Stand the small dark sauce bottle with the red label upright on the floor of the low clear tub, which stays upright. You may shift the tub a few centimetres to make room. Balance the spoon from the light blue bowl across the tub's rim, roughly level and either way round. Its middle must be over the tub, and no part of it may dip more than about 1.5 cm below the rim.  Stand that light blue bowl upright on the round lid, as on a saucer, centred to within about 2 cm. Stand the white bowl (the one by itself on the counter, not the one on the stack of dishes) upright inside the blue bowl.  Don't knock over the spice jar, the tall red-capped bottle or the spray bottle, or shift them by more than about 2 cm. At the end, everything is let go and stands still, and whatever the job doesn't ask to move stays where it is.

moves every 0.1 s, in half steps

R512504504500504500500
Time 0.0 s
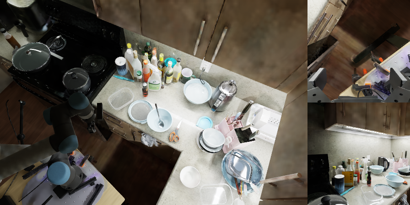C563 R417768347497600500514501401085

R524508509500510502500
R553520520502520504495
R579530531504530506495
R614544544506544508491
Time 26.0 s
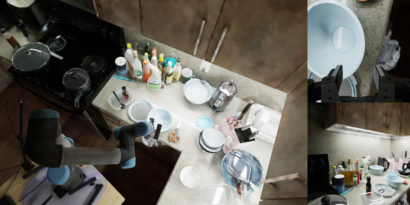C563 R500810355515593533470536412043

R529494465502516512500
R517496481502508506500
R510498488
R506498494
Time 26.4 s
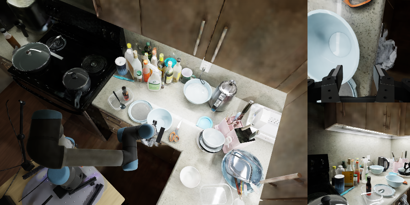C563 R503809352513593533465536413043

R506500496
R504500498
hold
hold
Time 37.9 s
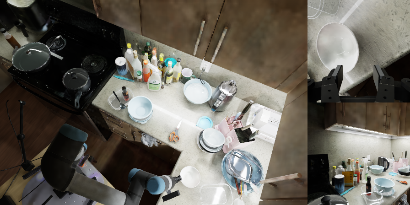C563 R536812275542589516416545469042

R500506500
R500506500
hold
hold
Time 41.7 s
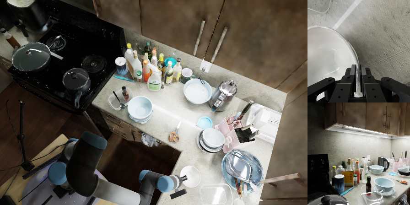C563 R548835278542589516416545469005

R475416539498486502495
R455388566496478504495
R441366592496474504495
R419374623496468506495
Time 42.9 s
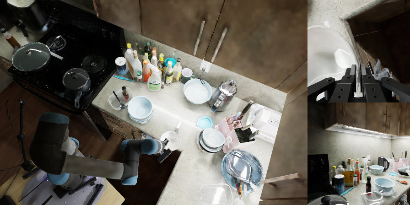C563 R517808328529593523430537438005

R367496693494468506495
R367496691494468508495
R367496691494468508495
R367496691494468508495
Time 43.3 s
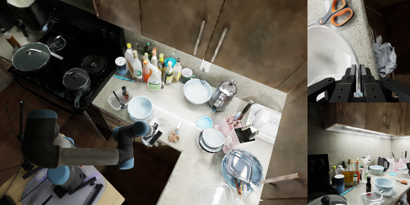C563 R501807351523594524438533429005

R367496691494468508495
R369496689494468508495
R373494687494468506495
R386494668496470506495
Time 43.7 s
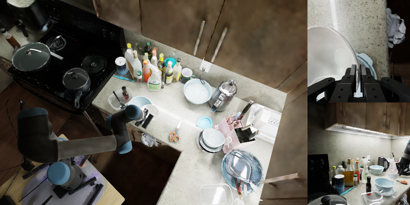C563 R486806374517595524447530420005

R398496650496474504495
R420498617496480504495
R441500590498484504495
R462500557498490502495
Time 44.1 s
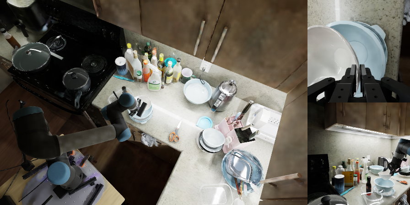C563 R475806389513596525455528415005

R477502535498494502495
R489502518
R496504510
R498504504
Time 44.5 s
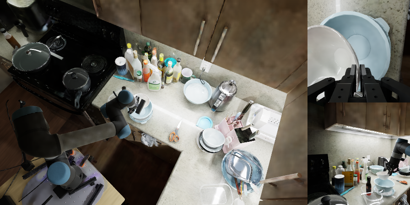C563 R473805392512596524456527414005

R500504502
R500504500
hold
hold
hold
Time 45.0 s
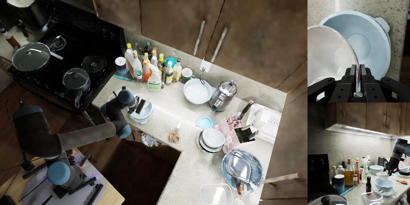C563 R473806392512596524456527414005

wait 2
R500512500
R500524500
R500550500
R500576500
R500600500
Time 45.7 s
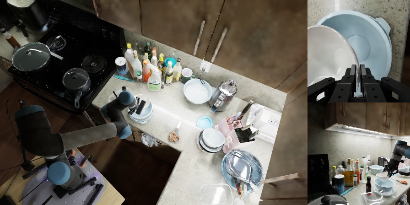C563 R474811393512596524456527414005

R498618500
R498614498
R496606498
R496582498
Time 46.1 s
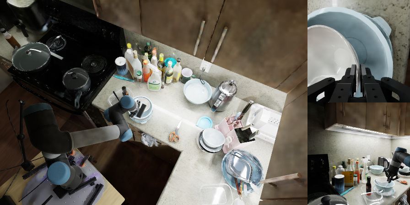C563 R474822393512596524456527414005

R496562498
R496540498500500500514
R496524498500500500510
R496514498500500500510
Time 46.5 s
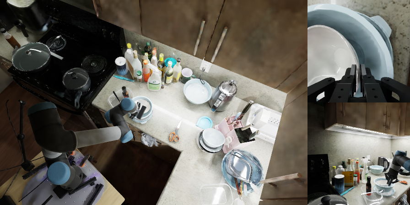C563 R474829393513596524456527414008

R496508498500500500510
R496506498
R496506498
R496504498
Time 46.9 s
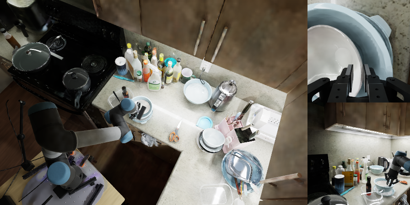C563 R474829393513596524456527414015

R498502498
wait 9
R500490500
R500482498
R498474496
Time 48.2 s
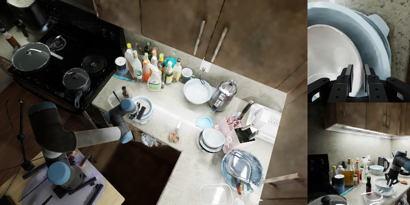C563 R473829392512596524456527414015

R498468494
R496454490
R494444488
R491416482502500500540
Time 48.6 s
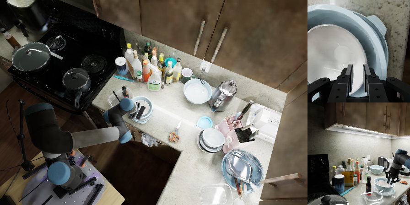C563 R473825391512596524456527414015

R489394476502500500540
R487382473502500500540
R485378471500500500540
R487396475500500500540
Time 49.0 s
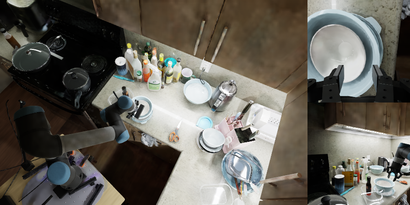C563 R471812388512596524456527414047

R489414480500500500540
R492440488500500498531
R496462494500500498530
R498478498500500498524
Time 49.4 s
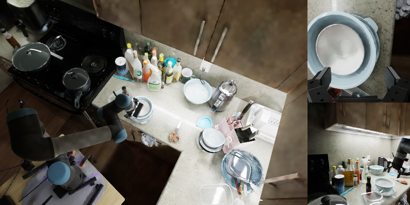C563 R470805386512596524456527414078

R500486500500500498512
R502492500
R502494500
R502496500
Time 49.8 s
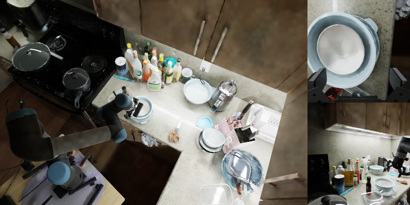C563 R470804386512596524456527414085

hold
hold
hold
hold
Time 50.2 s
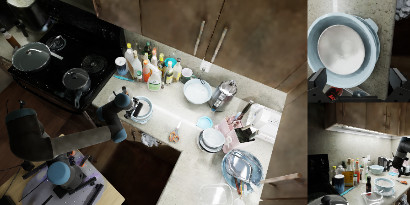C563 R470803386513596524456527414085

hold
hold
hold
hold
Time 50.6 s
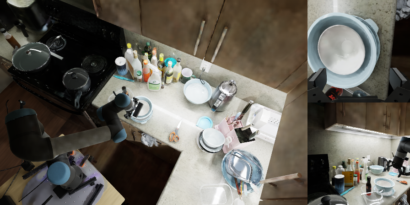C563 R470803386513596524456527414085

hold
hold
hold
hold
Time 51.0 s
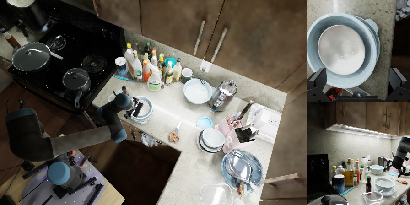C563 R470803386513596524456527414085

done
